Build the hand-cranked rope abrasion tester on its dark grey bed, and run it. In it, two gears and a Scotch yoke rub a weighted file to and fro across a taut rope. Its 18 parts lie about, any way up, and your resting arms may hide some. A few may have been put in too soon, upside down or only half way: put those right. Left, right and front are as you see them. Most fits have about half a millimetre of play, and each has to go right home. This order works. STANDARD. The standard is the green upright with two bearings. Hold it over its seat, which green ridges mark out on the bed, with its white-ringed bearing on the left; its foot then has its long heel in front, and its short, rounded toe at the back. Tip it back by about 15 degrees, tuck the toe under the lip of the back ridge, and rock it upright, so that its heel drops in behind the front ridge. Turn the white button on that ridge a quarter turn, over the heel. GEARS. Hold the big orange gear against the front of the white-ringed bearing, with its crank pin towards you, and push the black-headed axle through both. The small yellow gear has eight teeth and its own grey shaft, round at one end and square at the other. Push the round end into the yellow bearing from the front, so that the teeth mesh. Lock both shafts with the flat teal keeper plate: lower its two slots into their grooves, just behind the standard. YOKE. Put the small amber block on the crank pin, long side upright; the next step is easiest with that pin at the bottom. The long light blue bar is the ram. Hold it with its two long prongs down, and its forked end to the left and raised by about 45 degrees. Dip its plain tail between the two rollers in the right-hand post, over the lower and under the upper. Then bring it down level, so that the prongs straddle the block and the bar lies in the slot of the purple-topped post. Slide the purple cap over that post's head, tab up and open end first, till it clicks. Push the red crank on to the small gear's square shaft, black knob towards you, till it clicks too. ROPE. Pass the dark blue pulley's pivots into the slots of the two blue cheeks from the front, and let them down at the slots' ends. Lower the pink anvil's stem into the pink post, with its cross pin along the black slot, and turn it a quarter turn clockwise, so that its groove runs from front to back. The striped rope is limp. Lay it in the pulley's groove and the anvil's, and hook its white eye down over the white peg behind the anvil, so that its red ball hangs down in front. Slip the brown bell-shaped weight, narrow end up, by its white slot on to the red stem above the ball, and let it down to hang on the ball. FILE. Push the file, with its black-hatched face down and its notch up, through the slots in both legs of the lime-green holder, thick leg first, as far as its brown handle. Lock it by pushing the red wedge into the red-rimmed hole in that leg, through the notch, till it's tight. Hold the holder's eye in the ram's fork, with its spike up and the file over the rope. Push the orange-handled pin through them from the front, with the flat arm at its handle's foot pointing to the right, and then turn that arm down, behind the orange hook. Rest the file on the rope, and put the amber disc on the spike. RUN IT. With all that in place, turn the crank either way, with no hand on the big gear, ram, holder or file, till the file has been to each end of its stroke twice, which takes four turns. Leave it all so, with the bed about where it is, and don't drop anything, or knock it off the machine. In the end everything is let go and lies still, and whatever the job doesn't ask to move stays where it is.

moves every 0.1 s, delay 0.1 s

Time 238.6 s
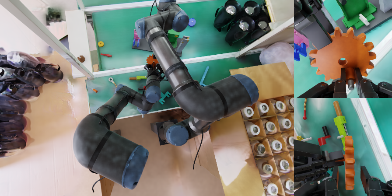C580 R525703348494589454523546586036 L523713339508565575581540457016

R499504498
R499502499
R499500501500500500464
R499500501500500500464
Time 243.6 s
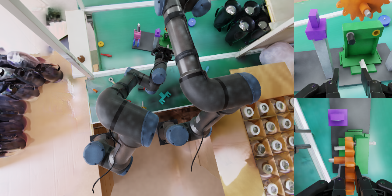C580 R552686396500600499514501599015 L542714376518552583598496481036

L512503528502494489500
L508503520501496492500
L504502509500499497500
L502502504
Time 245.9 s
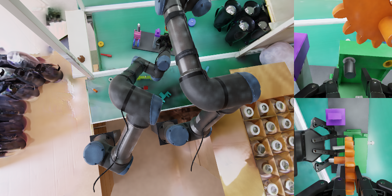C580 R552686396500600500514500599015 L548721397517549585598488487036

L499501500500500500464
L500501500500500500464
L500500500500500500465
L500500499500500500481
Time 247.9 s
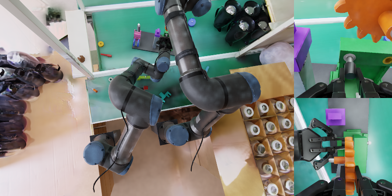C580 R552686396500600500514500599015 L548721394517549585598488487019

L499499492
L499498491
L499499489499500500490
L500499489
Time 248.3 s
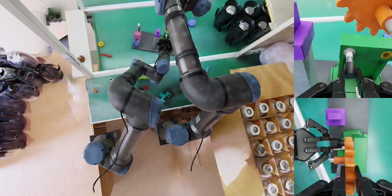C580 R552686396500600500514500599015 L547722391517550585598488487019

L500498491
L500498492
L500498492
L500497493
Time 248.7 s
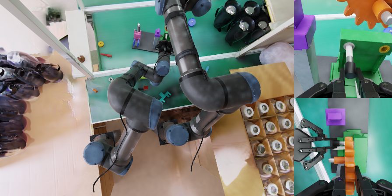C580 R552686396500600500514500599015 L547722388517550585598488487019

L500497494
L500497495
L500497495
L500497495
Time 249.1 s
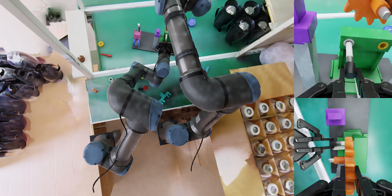C580 R552686396500600500514500599015 L546722385517550585598488487019

L500498496
L500498497
L500498497
L500497497
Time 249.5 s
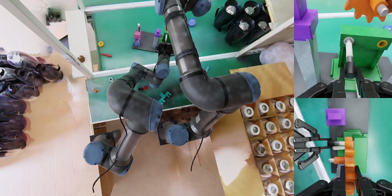C580 R552686396500600500514500599015 L546722384517550585598488487019

L500497497
L500497498
L500497497
L500497497
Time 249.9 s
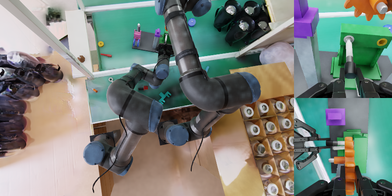C580 R552686396500600500514500599015 L546722383517551585598488487019

L501497497
L501497498
L500497498
L500497498500500500490
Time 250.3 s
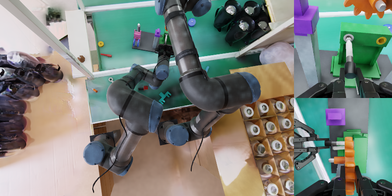C580 R552686396500600500514500599015 L546722382517551585598488487019

L500497497
L500497498
L500497499
L501496501
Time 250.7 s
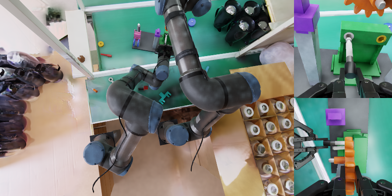C580 R552686396500600500514500599015 L546722381517551584598488487019

L501496501
L501497501
hold
hold
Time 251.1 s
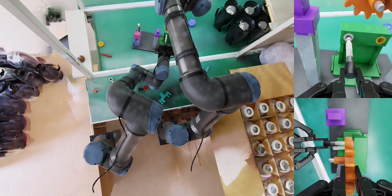C580 R552686396500600500514500599015 L546722381517551584598488487019

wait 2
L499500494499500501490
L498500488499500502490
L496500473499500505490
L495501463500500507490
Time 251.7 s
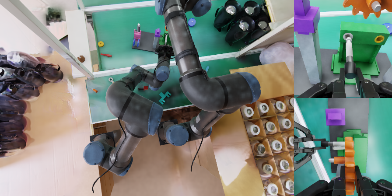C580 R552686396500600500514500599015 L546721378516552584599490487019

R500507499 L494500459500500507490
R501513498 L494500464500500506490
R502529494 L496500474500500504490
R502540493 L497501482500500503490
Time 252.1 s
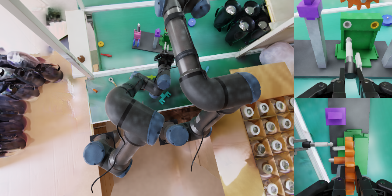C580 R553690395500600500514500599015 L544721364512552584599498487019

R499548494 L499501491
R495547499 L499501496
R489541504
R485536508 L499502500
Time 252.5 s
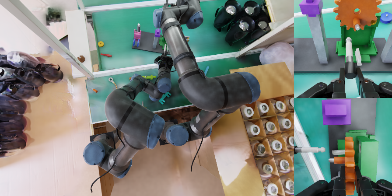C580 R552706394500600500514500599015 L544721362511552584599499487019

R487524508 L499502500
R491518506
R496509502
R497506501
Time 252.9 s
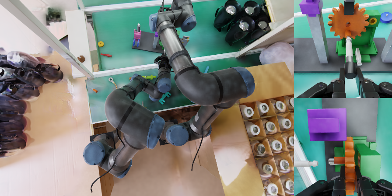C580 R548712397500600500514500599015 L544721362511552584599499487019

R499502500
R499502500
R499502500
R499502500
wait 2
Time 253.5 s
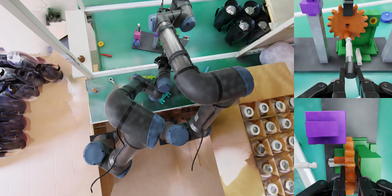C580 R548713396500600500514500599015 L544721362511553584599499487019

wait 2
R500500501
R501500502
R501500502
R501500502
R501500502
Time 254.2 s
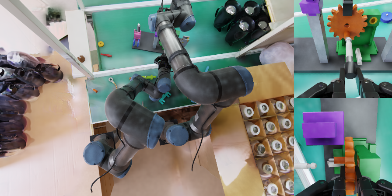C580 R548713397500600500514500599015 L544721362511553584599499487019

R501500503
R502500502
R501500503
R501500502
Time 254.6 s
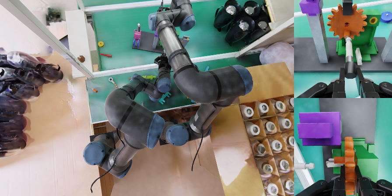C580 R548713398500600500514500599015 L544721362511553584599499487019

R501500503
R502500502
R502500503501500499490
R501500502
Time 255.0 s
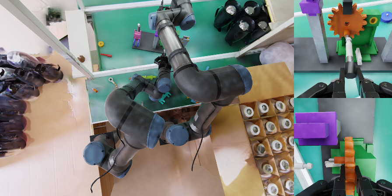C580 R548713399500600500514500599015 L544721362511553584599499487019

R501500502
hold
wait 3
L502498507
L503497515
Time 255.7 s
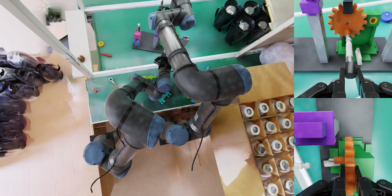C580 R548713400501600501514499599015 L544721363511553584599499487019

L505495528
L506495534500499501490
L504499529
L501504519
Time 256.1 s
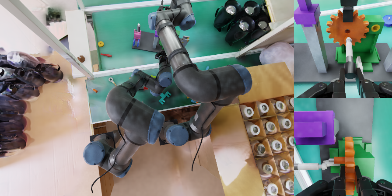C580 R548713400501600501514499599015 L545720373510553584599500488019

L499505508
L500500504
L501498501
hold
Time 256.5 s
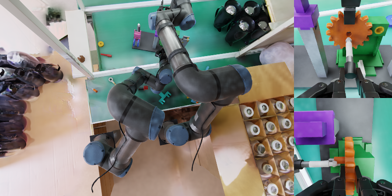C580 R548713400501600501514499599015 L545721375510553584599500488019

L500498500
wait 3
L501498501
L501499502
L501499503
L500500503
L500501503
L500502503
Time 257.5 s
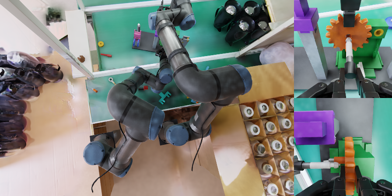C580 R548713400501600501514499599015 L545721376510553584599500488019

L501502503
L500502503
L500502503
L500502503
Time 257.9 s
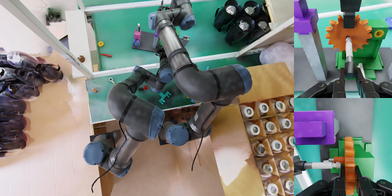C580 R548713400501600501514499599015 L545721377510553584599500488019

L500502504
L500502504
L500502503
L501502503
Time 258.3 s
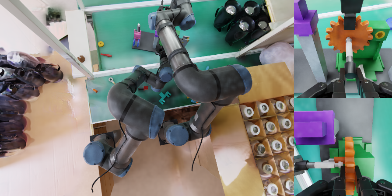C580 R548713400501600501514499599015 L545721378510553584599500488019

L500502503
L500502503
L500502503
L501502503
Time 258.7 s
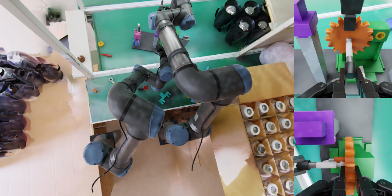C580 R548713400501600501514499599015 L546721379510553584599500488019

L500502502
L500500500
L500500500
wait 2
L500500501
L500500502
L500500503
L501500504
L500500500
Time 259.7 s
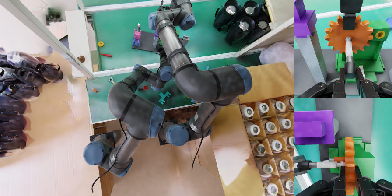C580 R548713400501600501514499599015 L546721379510553584599500488019

L500500500
L499500498
hold
hold
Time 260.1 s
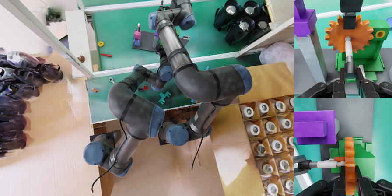C580 R548713400501600501514499599015 L546721379510553584599500488019

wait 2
L500499499498500500490
L500499498497501500490
L500500497496501500490
L499501499
L499501501
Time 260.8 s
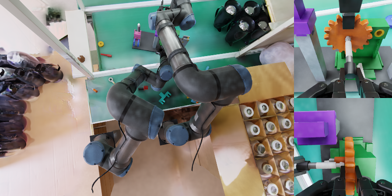C580 R548713400501600501514499599015 L546721378511556582599499487019

L499500503
L500500503
L500501503
L500501503
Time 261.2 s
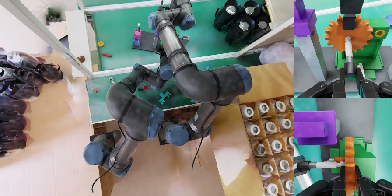C580 R548713400501600501514499599015 L546721379511556582599499488019

L500502503
L500502503
L500502503
L500502503
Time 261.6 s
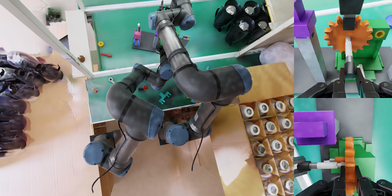C580 R548713400501600501514499599015 L546721379511556582599499488019

L500500500
hold
L500500499
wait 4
L499501499
L499501498
L499502498499501500490
L499502498
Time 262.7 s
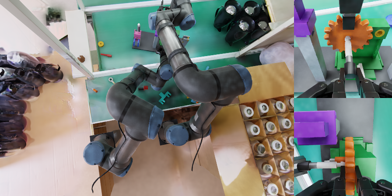C580 R548713400501600501514499599015 L546721379511556582599499487019

L499502499
L499502500
L499500502
L500500503
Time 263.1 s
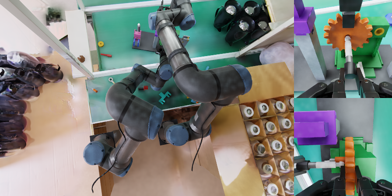C580 R548713400501600501514499599015 L546721378511557581599499487019

L500500503
L500501503
L500503502
L500503503
